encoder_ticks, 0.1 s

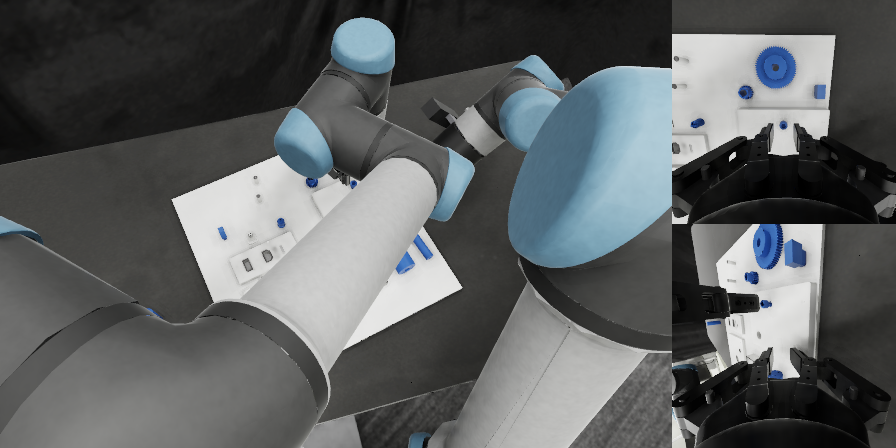R joints -210 -63 108 -99 -56 -53, 509 -231 44, -14 73 -67, 13 -66 -74, 26. L joints -227 -54 84 -120 -90 -58, 567 -164 71, 1 0 -100, 18 -98 0, 27. Camera 161 -8 774, 41 -13 -90, -28 -96 0
-344,1330,3278,923,1415,1448,26,-537,1429,3005,682,1027,1390,27

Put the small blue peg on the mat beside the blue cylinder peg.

-344,1330,3278,923,1415,1448,26,-538,1431,3006,682,1027,1390,27
